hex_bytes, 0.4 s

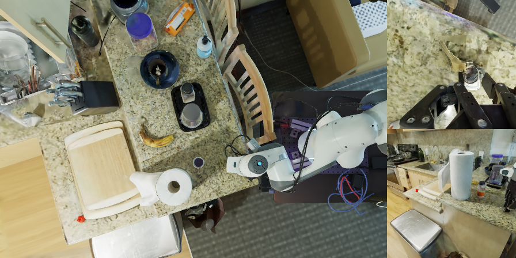R 218 1530 12, -5 100 -2, 62 2 -78, 32. Camera 1557, 1 99 12, 100 -1 0

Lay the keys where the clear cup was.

8007FF7FE8087F8805504
